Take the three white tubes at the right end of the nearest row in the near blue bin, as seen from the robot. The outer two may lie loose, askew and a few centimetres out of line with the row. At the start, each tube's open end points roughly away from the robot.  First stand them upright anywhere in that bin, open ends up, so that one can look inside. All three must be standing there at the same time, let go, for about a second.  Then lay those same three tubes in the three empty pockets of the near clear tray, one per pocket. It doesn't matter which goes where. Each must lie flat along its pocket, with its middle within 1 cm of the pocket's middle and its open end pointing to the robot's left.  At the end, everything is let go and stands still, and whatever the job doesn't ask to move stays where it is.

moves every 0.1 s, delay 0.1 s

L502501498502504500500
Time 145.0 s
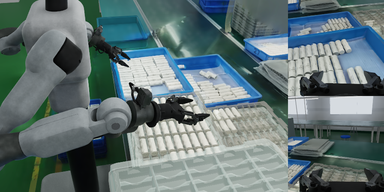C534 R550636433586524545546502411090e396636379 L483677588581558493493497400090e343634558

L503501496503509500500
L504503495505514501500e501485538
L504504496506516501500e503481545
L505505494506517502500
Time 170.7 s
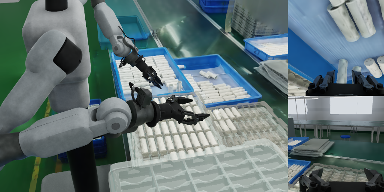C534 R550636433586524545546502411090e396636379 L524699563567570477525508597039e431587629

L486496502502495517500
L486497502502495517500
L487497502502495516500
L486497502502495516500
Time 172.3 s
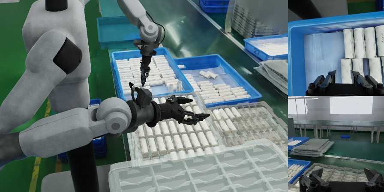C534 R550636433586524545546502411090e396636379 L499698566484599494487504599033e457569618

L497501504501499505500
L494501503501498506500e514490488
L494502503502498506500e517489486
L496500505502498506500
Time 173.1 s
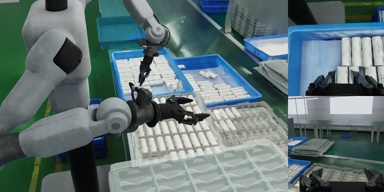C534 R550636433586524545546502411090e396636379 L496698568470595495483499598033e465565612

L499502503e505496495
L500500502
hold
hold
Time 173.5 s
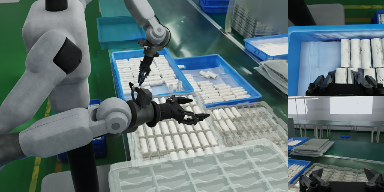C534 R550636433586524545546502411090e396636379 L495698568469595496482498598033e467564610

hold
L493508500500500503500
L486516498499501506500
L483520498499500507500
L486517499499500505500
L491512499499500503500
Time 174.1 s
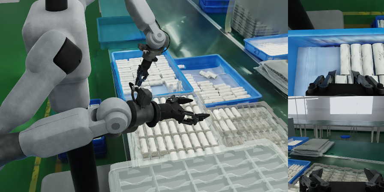C534 R550636433586524545546502411090e396636379 L490703567462592495483498598033e470567609

L494510500e508503494
L495510500500501501500e508501493
L496508500501503501500
L498508498500504500500
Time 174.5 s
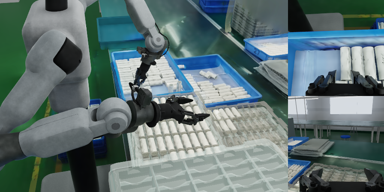C534 R550636433586524545546502411090e396636379 L488707567460592495484498599033e473569607

L499505498500503500500
L498504498e506499494
L498505498500502500500e508498492
L498505500
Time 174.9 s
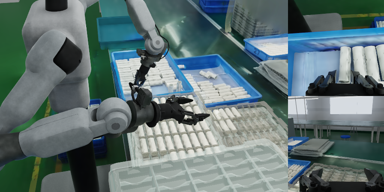C534 R550636433586524545546502411090e396636379 L487709566460592496488499599033e475570605

L499503499
L497504499
L497505499
L497503499500500501484e505498494
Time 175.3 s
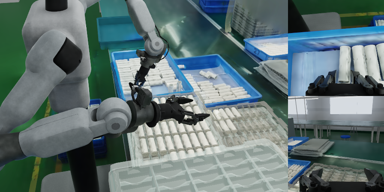C534 R550636433586524545546502411090e396636379 L487711566460592497489498599033e476569604

L499502500500500500484e505496494
L501500501500500500489
L501500501500500500492
L501500501500500500492
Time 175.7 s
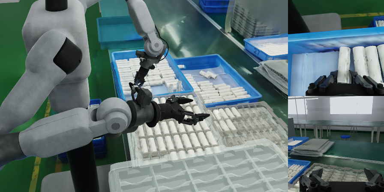C534 R550636433586524545546502411090e396636379 L486711565460592497489498599026e477569603

L501500501500500500492
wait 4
L502490500499502496490
L505479500497503492490
L507470498495504488490
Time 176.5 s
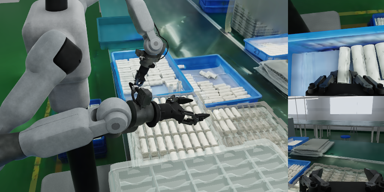C534 R550636433586524545546502411090e396636379 L488709566463593497491500600026e474566605

L508467498494506485490e460471520
L509472496493506484490e460476518
L510479497494506484490
L511488496494506484490
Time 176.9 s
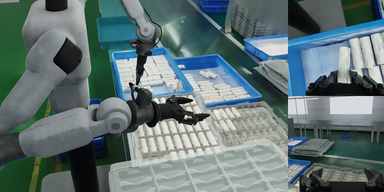C534 R550636433586524545546502411090e396636379 L493697567485598492500508600026e459558613

L513493495493507484490
L513495495493507484490e470503514
L514495496494506484490e472502511
L513495497494506484490
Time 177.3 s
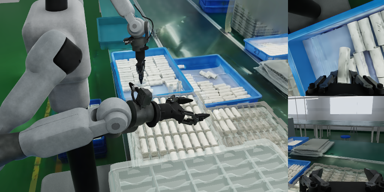C534 R550636433586524545546502411090e396636379 L499694566508598484514515598026e444560621

L514496496493506484490
L514496496493506484490
L515496497493506484490
L514496497493506484490
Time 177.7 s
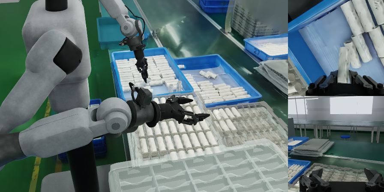C534 R550636433586524545546502411090e396636379 L506693565529592473528519594026e431565626

L516496499494505483490
L516496500494505483490
L515497500494506484490
L515498501494506485490
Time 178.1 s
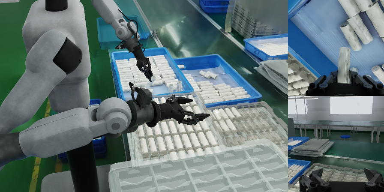C534 R550636433586524545546502411090e396636379 L513690564548579461542518589026e422573629

L515499501494505485490
L516499501494505484490
L515499501494506484490
L512506502495506485490
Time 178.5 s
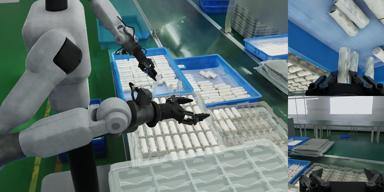C534 R550636433586524545546502411090e396636379 L520688563561561449554514583026e423578630

L510513502496505486490
L505520502497504490490
L502520503498503494490
L501517502499502496490e503523500
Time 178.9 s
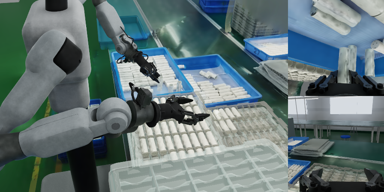C534 R550636433586524545546502411090e396636379 L524692563567545441562509578026e432584629

L501512501499501497490e493522502
L501508502
L501506501499500498490
L500506500
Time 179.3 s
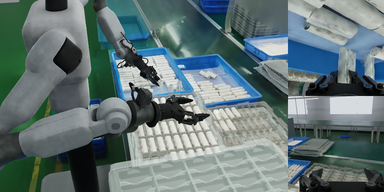C534 R550636433586524545546502411090e396636379 L524697563568542440564507577026e432591629

L500507501e495512501
L501506500500500499490e493513501
L501504501
L500503501
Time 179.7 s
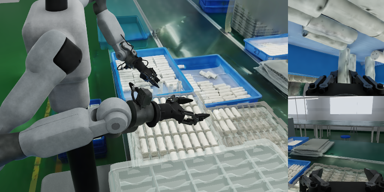C534 R550636433586524545546502411090e396636379 L524700563568541439564507576026e432594629

L501503500
L501502500
hold
hold
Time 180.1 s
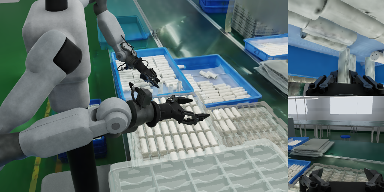C534 R550636433586524545546502411090e396636379 L524700563568540439564506576026e433595629

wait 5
L499501500500500500521
L499501500500500500521
L500500500500500500516
L501499500500500499505
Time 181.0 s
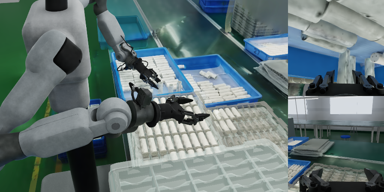C534 R550636433586524545546502411090e396636379 L524701563568541439564506577042e433595629

hold
hold
hold
L496495504500498501500
L491492508501495503500
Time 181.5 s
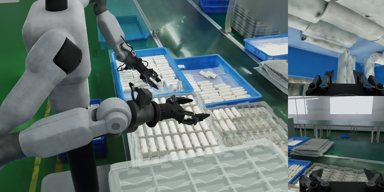C534 R550636433586524545546502411090e396636379 L523700564569541440564506577045e431595629

L489489509501491504500
L489486505501489505500
L491487500502487506500
L494487496502485506500
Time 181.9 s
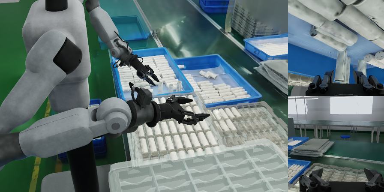C534 R550636433586524545546502411090e396636379 L519698568573548452551508585045e420592631

L495489491501485507500
L496490490501485507500
L497490489502485507500
L497490489502485507500
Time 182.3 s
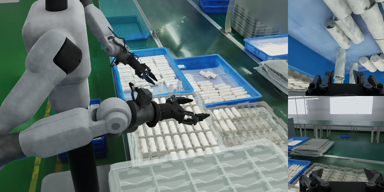C534 R550636433586524545546502411090e396636379 L518696568576558472529508595045e414591631

L497490487501486507500
L497491488502486507500
L497492488502486508500
L496493487502486508500
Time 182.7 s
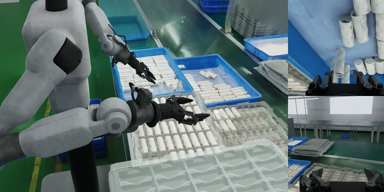C534 R550636433586524545546502411090e396636379 L517693566573568493504506600045e421590630

L497493488502486507500
L496493488502486507500
L497494490502487506500
L498494491501490505500
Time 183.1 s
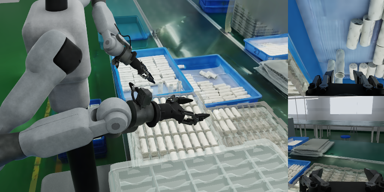C534 R550636433586524545546502411090e396636379 L515691564565575512481501598045e438591628

L499496494501493504500
L500497495501495502500
L500499497
hold
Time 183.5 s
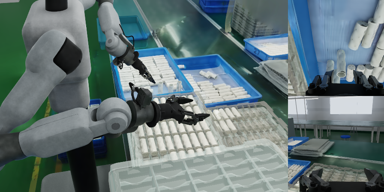C534 R550636433586524545546502411090e396636379 L515690562559578519472498596045e448592625

hold
hold
L504508501
L508516502
L512522503
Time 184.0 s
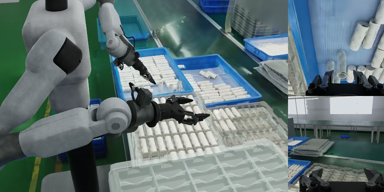C534 R550636433586524545546502411090e396636379 L516692562559578519471498596045e450593624

L512521503
L508516503e513498494
L507512503e512495494
L508510503
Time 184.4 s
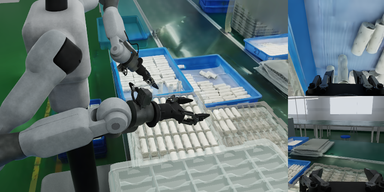C534 R550636433586524545546502411090e396636379 L520699562559578519471498596045e454595622

L508509503
L505509502
L503506501
L503504501e506495497
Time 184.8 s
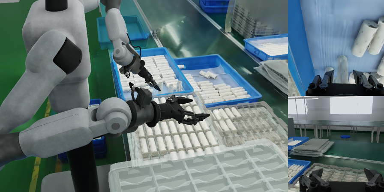C534 R550636433586524545546502411090e396636379 L522702563559578520471498596045e457595620

L503504500e507494497
L505503501
L504504501
L503504501
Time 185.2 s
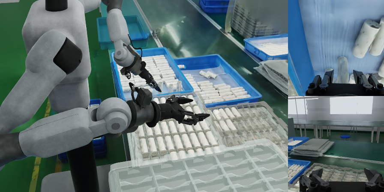C534 R550636433586524545546502411090e396636379 L523704564559578519471498596045e459594619

L502504501
L501502500499500500473
L500501500499501500473
L500500500500500500480e502496499
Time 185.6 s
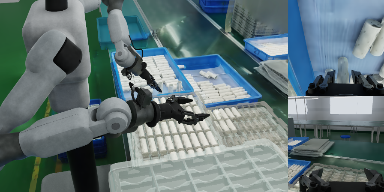C534 R550636433586524545546502411090e396636379 L524705564559578519472498596031e460595619

L500500501500500500494e504496498
L500500500500500500494
L500499501500500500494
L500500501500500500504
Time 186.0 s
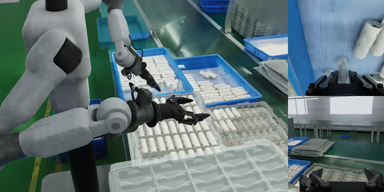C534 R550636433586524545546502411090e396636379 L524705564559578519472499596024e460594619

hold
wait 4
L500488498499499501500
L500476497497498502500
L500460492494496503500
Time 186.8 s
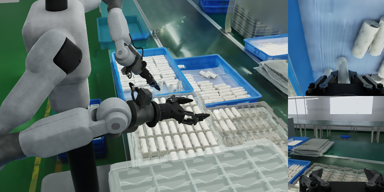C534 R550636433586524545546502411090e396636379 L524703564557580519470499596024e459592620

L498453488493495504500
L500445483492494503500
L499443481491494504500
L499448477490494504500
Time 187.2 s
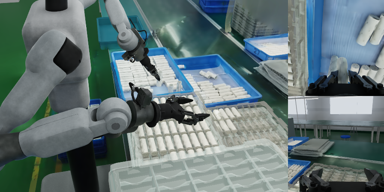C534 R550636433586524545546502411090e396636379 L522685559549586515462506592024e453584623

L500455474490493504500
L499472468490492505500
L501484464489492505500
L500494475493495504500
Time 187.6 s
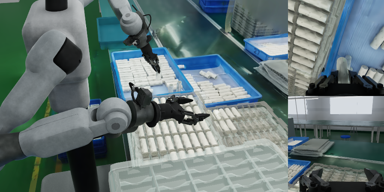C534 R550636433586524545546502411090e396636379 L520670548541591506450516585024e454579622

L500500476493495504500
L497505468491493506500
L500504468491494505500e522502487
L500504468491494505500e521503487
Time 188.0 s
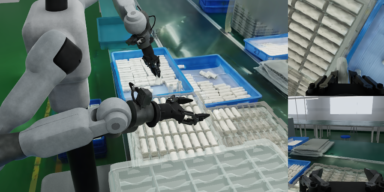C534 R550636433586524545546502411090e396636379 L519670536533594498441522578024e461580618

L500505467491492506500
L499505468492493506500
L499505468491494505500
L499505465490493506500
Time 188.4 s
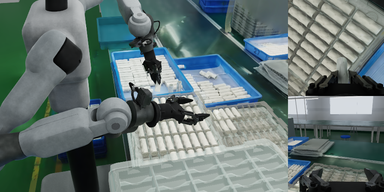C534 R550636433586524545546502411090e396636379 L519672523526596489432526568024e469583613

L498505468491493506500
L499504467491493505500
L498505465490493506500
L498505468491494506500
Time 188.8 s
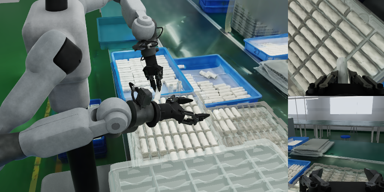C534 R550636433586524545546502411090e396636379 L518674509520596479423529557024e475589609

L499505468491493506500
L498505465490492506500e513511487
L498505468491493506500e512506487
L499505470492494505500
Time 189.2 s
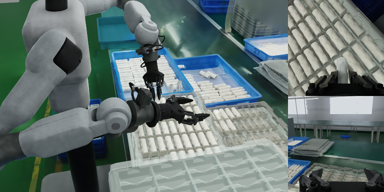C534 R550636433586524545546502411090e396636379 L517675496514593467415528544024e479595604

L499506466491493506500
L497506468491493506500e510510487
L498505468491493506500e510505487
L499505468492493506500
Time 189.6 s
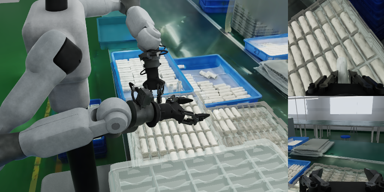C534 R550636433586524545546502411090e396636379 L516677482510589456409526531024e483600599

L498505469492493506500
L497505468491493506500
L498506466490493506500
L497506468491494506500
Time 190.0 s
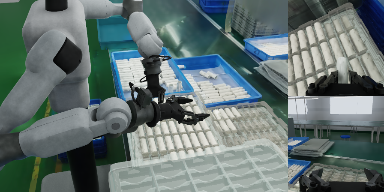C534 R550636433586524545546502411090e396636379 L516679469508584446404521519024e486605594

L497505468491493506500e506511486
L498504465490492506500e507509485
L497506470492494505500
L497507469492494506500
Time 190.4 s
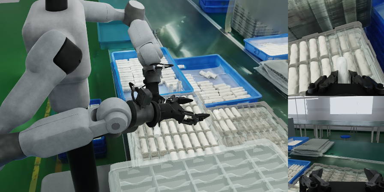C534 R550636433586524545546502411090e396636379 L515681456508577436401515506024e488612588

L497505466491493507500e504514484
L497504469491493506500e506506485
L500504484496496502500
L499503487496497502500
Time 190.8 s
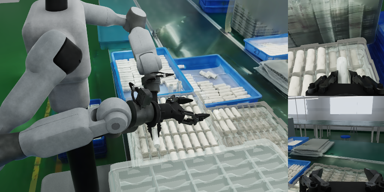C534 R550636433586524545546502411090e396636379 L514682444508569428400507496024e490617582

L498502484495497503500e506497491
L497503484496497504500e508491490
L501503489498498502500
L501502491498498501500
